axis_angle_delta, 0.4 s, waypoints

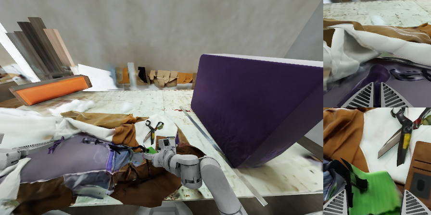R 382 89 136, 55 48 -69, 37 -87 -32, 85. L 348 621 282, 79 -9 -61, -11 -99 0, 8. Base. Camera 57 24 711, 83 0 -55, 0 -100 0

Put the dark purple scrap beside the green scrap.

right position: -0.7 -4.5 0.6; rotation: -0.02 -0.78 0.63 5.0; gripper: 8.0
left position: 0.1 -2.7 0.1; rotation: 0.05 -0.45 -0.89 1.2; gripper: 0.2
base: 0.0 0.0 0.0
